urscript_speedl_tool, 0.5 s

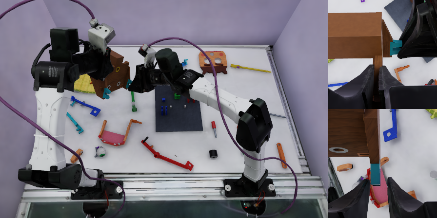R -114 716 499, -88 39 28, 46 55 69, 19. L -171 586 485, 47 55 69, 83 0 -56, 8. Camera 954, 1 87 49, 100 -1 0

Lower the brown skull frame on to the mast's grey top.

speedl(in_tool([0.000, 0.000, 0.000, 0.00, -0.01, 0.00]), a=5) # right
rq_move(197) # right
speedl(in_tool([0.000, 0.000, 0.000, 0.00, 0.00, 0.00]), a=5) # left
rq_move(255) # left
